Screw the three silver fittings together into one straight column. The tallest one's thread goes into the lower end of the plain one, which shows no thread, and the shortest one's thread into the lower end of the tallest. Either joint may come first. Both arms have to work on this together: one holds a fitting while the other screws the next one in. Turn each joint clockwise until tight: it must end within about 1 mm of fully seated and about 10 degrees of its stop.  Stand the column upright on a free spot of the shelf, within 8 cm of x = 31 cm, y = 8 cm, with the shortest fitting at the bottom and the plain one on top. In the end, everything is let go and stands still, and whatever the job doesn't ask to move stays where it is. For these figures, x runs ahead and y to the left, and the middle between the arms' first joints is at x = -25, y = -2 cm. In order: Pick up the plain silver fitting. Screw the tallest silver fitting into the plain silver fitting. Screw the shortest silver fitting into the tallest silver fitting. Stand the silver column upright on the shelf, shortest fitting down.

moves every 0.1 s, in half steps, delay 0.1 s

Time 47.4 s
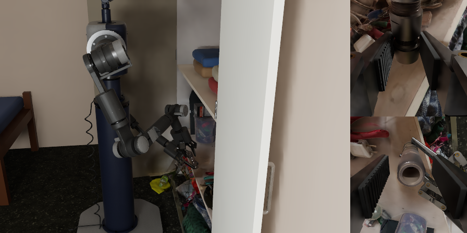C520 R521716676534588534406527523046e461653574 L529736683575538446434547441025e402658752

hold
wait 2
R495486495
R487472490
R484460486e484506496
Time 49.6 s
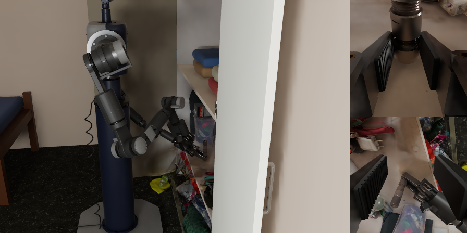C520 R518705672534587534407528523048e459654572 L546743721585539465462501408025e410659759

L502508500
hold
hold
hold
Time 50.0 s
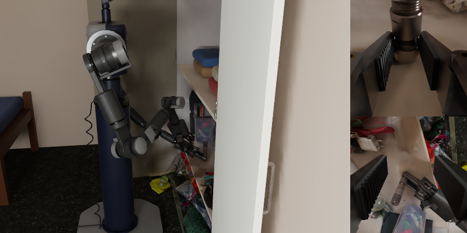C520 R518705672534587534407528523048e459654572 L547744721585539465462501408025e412659758

hold
L502500500500500500514
L500500500500500500514
L500500500500500500512
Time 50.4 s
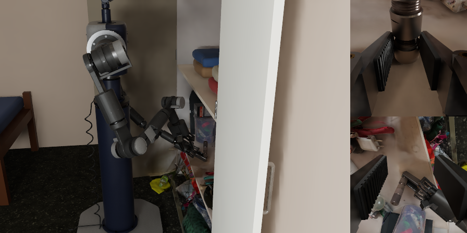C520 R518705672534587534407528523048e459654572 L547744721585539465462501408030e412659758

hold
hold
hold
hold
L492496503500500500512
